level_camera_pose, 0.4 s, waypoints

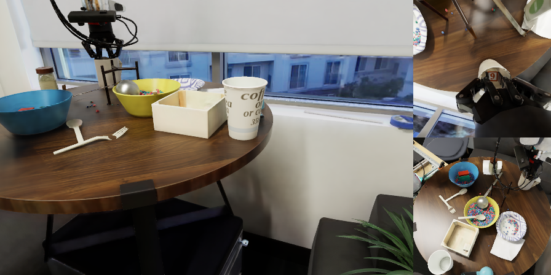R -349 171 971, 0 100 0, -100 0 -4, 29. Camera 245, -1 42 91, 100 2 0
R413543493500600500400500496029

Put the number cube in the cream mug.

R413543493500600500400500496044
